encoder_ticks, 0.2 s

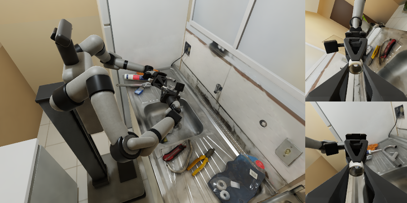R joints -29 58 -45 -111 71 9 -54, 410 -11 260, 0 100 0, 87 0 -50, 29. L joints -19 43 -32 -97 -7 -59 -31, 410 6 259, 2 -100 -1, -49 0 -87, 28. Camera 127 -670 854, 22 68 -70, 95 -30 0
1722,2711,1534,789,2852,2156,1428,29,1837,2534,1681,945,1971,1372,1692,28

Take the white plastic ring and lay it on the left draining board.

1723,2711,1533,789,2851,2155,1427,51,1836,2532,1680,945,1971,1369,1690,0
